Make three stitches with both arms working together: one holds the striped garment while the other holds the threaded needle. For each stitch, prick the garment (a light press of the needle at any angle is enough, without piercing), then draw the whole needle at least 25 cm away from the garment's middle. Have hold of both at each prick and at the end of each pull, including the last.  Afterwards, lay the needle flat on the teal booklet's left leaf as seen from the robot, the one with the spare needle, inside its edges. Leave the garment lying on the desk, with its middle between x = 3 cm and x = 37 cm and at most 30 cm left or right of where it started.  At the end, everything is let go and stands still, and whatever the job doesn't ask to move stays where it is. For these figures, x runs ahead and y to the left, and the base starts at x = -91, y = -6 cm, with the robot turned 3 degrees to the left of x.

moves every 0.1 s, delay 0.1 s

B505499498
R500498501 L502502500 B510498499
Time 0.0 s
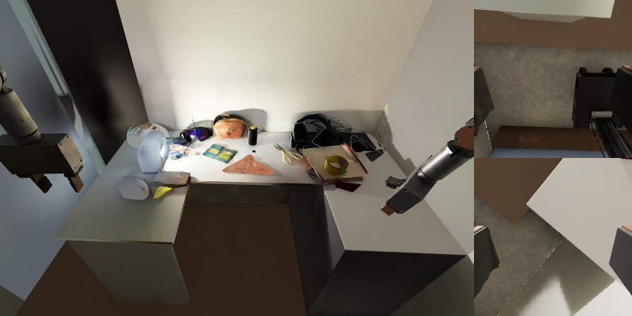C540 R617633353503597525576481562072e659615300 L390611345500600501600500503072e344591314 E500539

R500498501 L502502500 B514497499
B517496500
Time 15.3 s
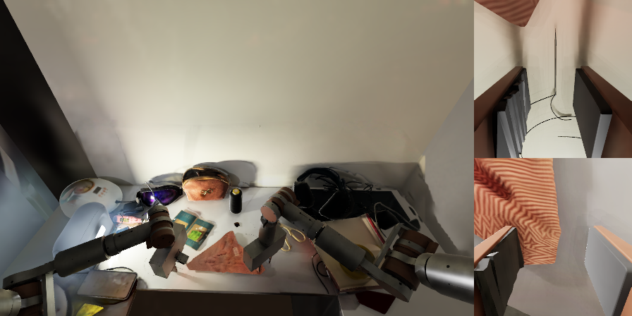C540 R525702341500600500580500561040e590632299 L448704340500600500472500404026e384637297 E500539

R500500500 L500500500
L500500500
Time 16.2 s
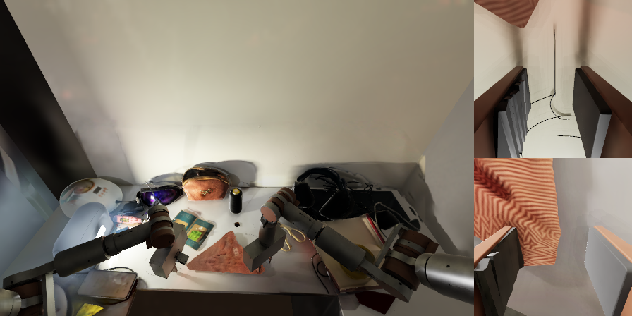C540 R525702341500600500580500561040e590632299 L448704340500600500472500404005e384637297 E500539

R500501500 L500500500500500500495
R500501500
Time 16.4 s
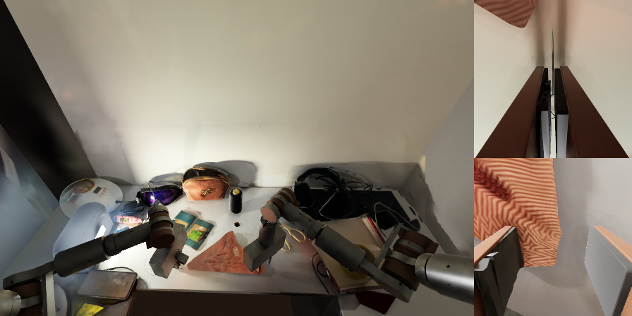C540 R525702341500600500580500561040e590632299 L448704340500600500471500404003e384637297 E500539

hold
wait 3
R500500500500500500461 L501494501
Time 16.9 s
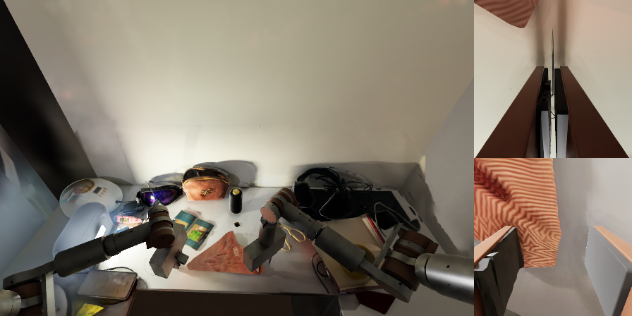C540 R525702341500600500580500561040e590632299 L448704340500600500471500404003e384637297 E500539

R500500500500500500461 L503488501
R500500500500500500482 L510483504503507501498
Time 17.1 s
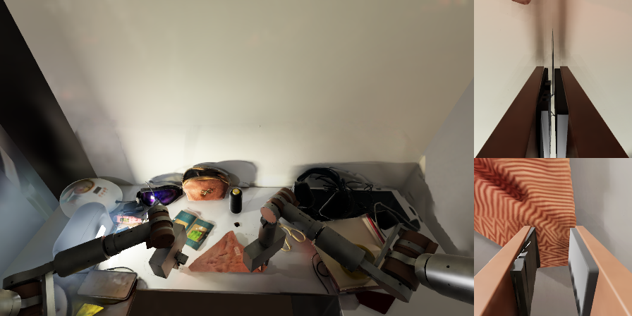C540 R524702341500600500580500561016e590632299 L448702339500600499471499404003e385637297 E500539

R500500500500500500486 L516482507506513503498
R500500500500500500486 L519484508508519504498
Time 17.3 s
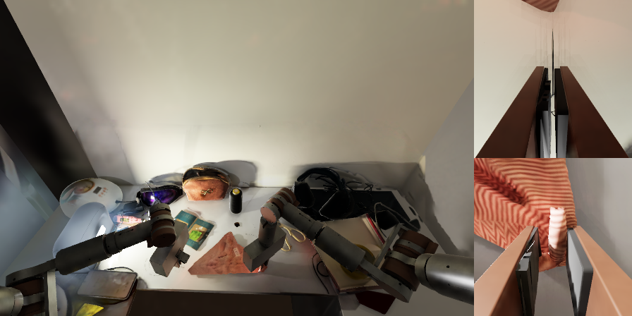C540 R524703341500600500580500561016e590632299 L451698340498600503463502407003e387635299 E500539

R500500500500500500486 L522486508509524505498e519498504
L522489509510526506498e521501499
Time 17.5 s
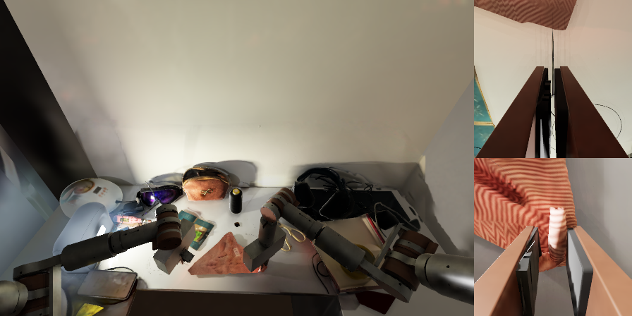C540 R524703341500600500580500561015e590632299 L456695343495599511446507416003e391635301 E500539

L523492507510526505498
L520493507510525505498
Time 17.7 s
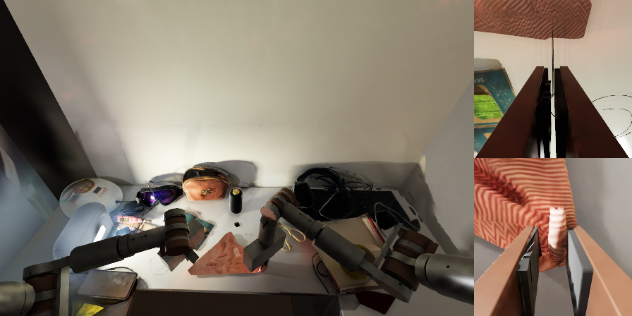C540 R524703341500600500580500561015e590632299 L461694344494598519430510429003e394634301 E500539

L518494508510525506498e509501499
L518496508511525506498e509504494
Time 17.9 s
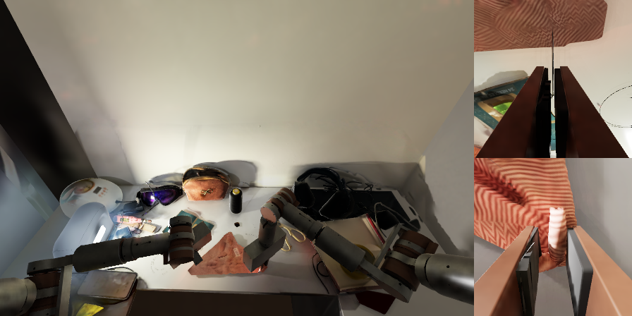C540 R524703341500600500580500561015e590632299 L465692347495595529417512446003e396634302 E500539

L520496507511525505498
L519498506510525506498
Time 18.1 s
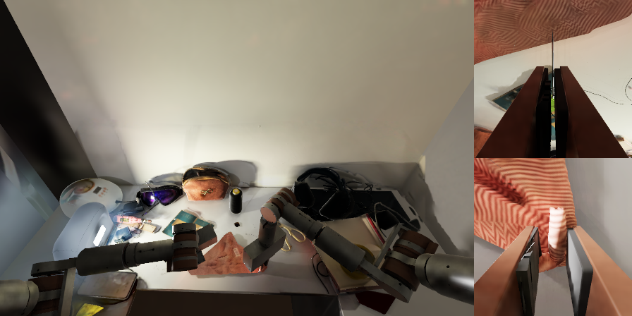C540 R524703341500600500580500561015e590632299 L470692348498593537408512464003e397634302 E500539

L520498508510525506498e505507490
L522500507510525506498e506512484
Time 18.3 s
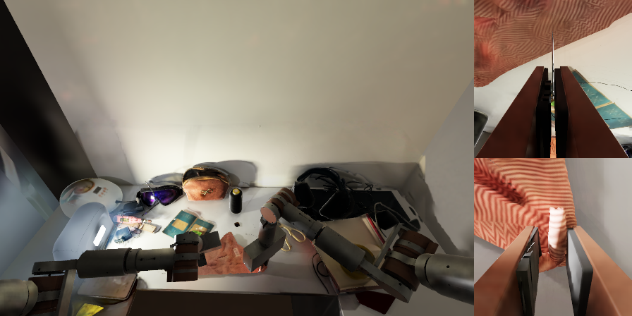C540 R524703341500600500580500561015e590632299 L474690351501589546402509484003e398635300 E500539

L523501507510525505498
L523504507509523505498
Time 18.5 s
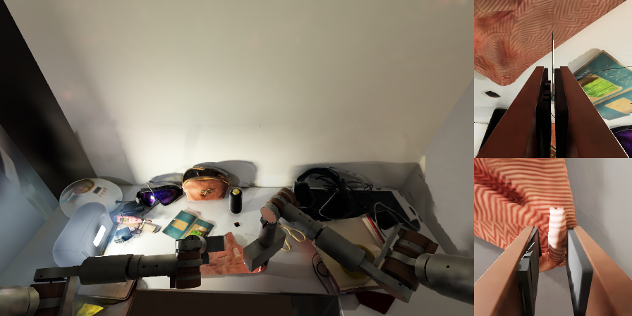C540 R524703341500600500580500561015e590632299 L479691352507586551400506504003e399637298 E500539

L521507508508519504498e505507489
L515511506504512503498e507509487
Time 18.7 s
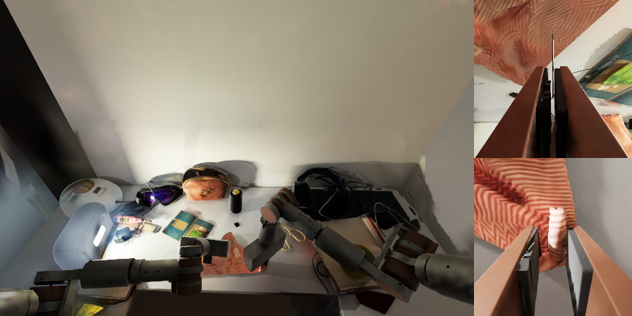C540 R524703341500600500580500561015e590632299 L484692354513582555402502520003e400638296 E500539

L510514503502506501498
L506511501
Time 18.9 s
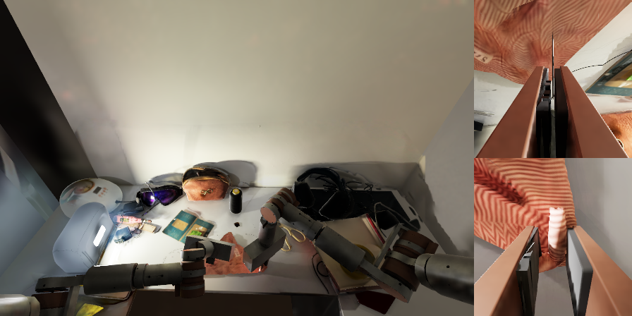C540 R524703341500600500580500561015e590632299 L486695356515582556403500525003e401639295 E500539

L500508500e506510484
L500505500e508512479
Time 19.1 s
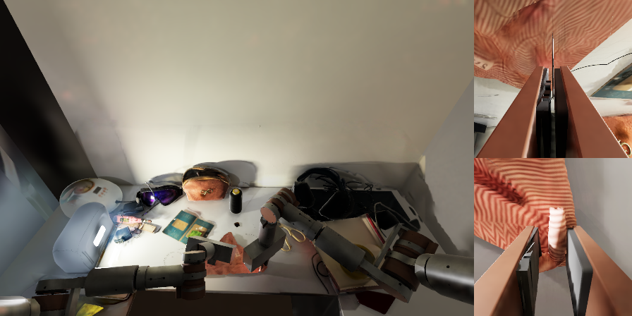C540 R524703341500600500580500561015e590632299 L486697356515581556403500526003e402641292 E500539

L500506498
L500504499
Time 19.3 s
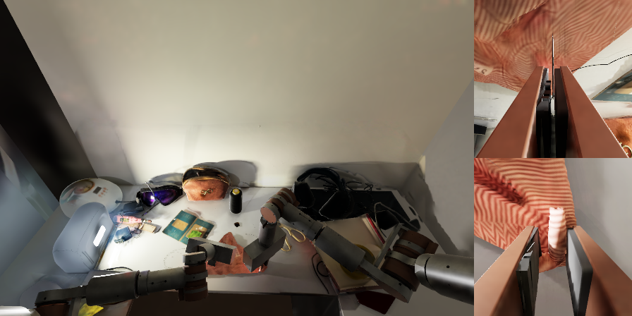C540 R524703341500600500580500561015e590632299 L486698355515582556403500526003e402643289 E500539

Le508508483
Le508507484
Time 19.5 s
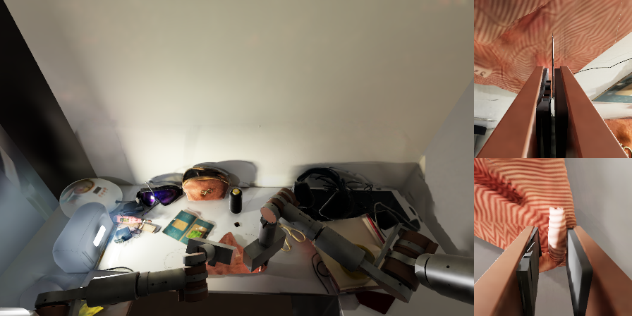C540 R524703341500600500580500561015e590632299 L486698356515581556403499526003e403644287 E500539

L500502498
hold
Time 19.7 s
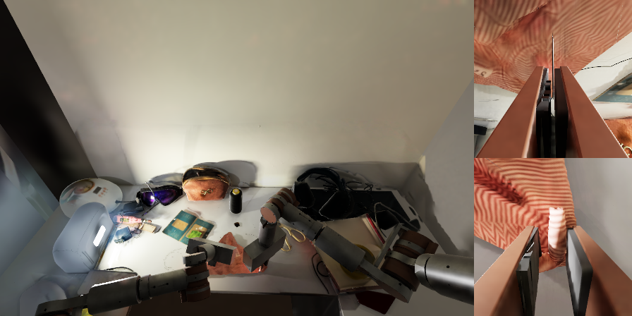C540 R524703341500600500580500561015e590632299 L487698356515581556403500526003e404645285 E500539

hold
hold
